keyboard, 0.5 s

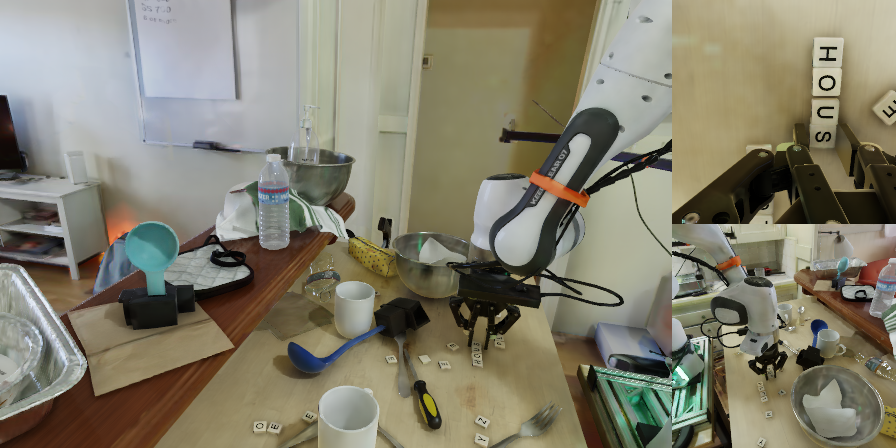R 310 514 724, 1 100 0, -96 1 28, 27. Camera 527, 1 35 94, 100 -4 0

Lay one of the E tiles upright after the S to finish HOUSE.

> a8 r20 s1 q7 z10
